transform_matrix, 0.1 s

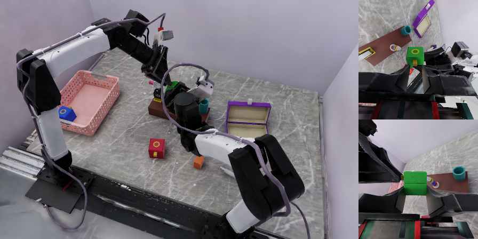R 334 2 204, 91 39 -13, 23 -75 -63, 54. L 352 41 247, 20 -76 -62, -43 -64 64, 36. Camera -211 -204 799, 59 21 -78, 33 -95 -1
right matrix: 0.347 0.231 0.909 0.334 -0.538 -0.745 0.395 0.002 0.769 -0.625 -0.134 0.204; gripper: 0.054
left matrix: 0.881 -0.430 0.200 0.352 -0.140 -0.639 -0.757 0.041 0.453 0.638 -0.623 0.247; gripper: 0.036

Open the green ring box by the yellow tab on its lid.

right matrix: 0.347 0.231 0.909 0.334 -0.538 -0.746 0.394 0.002 0.769 -0.625 -0.134 0.204; gripper: 0.013
left matrix: 0.882 -0.421 0.213 0.357 -0.126 -0.645 -0.754 0.037 0.455 0.638 -0.622 0.243
